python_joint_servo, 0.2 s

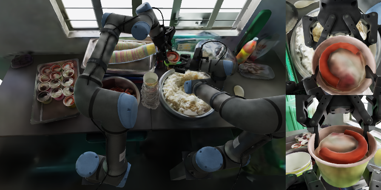R joints -84 -98 -122 13 146 -22, 526 -159 363, 40 88 -26, 90 -42 -3, 65. L joints -106 -114 -58 -104 55 101, 533 -147 388, -25 -51 -82, -90 44 0, 69. Camera -130 47 1081, 51 -3 -86, -4 -100 1
right.servo_j([-1.460, -1.717, -2.129, 0.226, 2.551, -0.388])
right.gripper.move(0.065)
left.servo_j([-1.855, -1.997, -1.007, -1.823, 0.967, 1.761])
left.gripper.move(0.069)

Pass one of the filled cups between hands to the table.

left.servo_j([-1.856, -1.998, -0.997, -1.831, 0.967, 1.760])
